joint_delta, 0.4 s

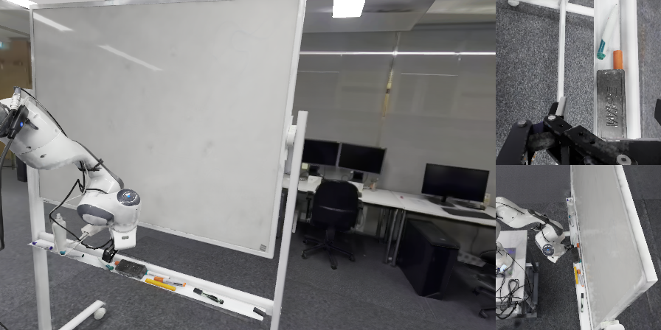R joints -14 -1 6 -146 61 146 24, 486 1 131, 29 44 -85, 94 5 34, 87. Camera -188 -732 699, 93 32 -19, 34 -94 10

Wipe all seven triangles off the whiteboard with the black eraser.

done
